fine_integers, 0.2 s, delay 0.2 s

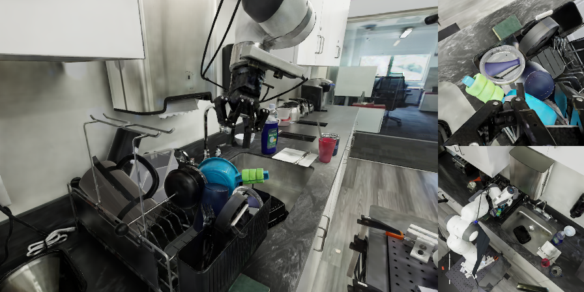R 483 170 282, -12 44 -89, 53 79 31, 40. Camera 256 568 437, 54 -77 -34, -82 -57 -1
48285,17040,28238,-7517,-27379,-5828,3963

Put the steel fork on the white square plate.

48703,26861,23318,-8042,-27036,-5620,3956
